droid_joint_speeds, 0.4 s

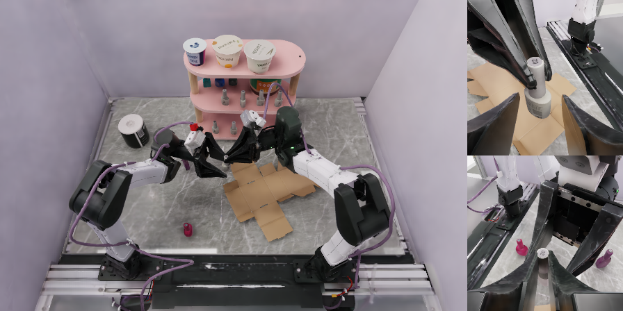R joints 25 91 60 31 -82 0, 257 2 274, -31 95 0, 95 31 -1, 13. L joints -26 99 49 67 82 -19, 254 6 225, -30 -95 5, -95 30 2, 50. Camera -187 -25 966, 54 1 -84, 1 -100 0

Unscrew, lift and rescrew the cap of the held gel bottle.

[0.08, -0.37, -0.38, 0.04, 0.70, 0.05, 1.00, -0.09, -0.50, -0.37, -0.63, -0.73, 0.52, 0.42]
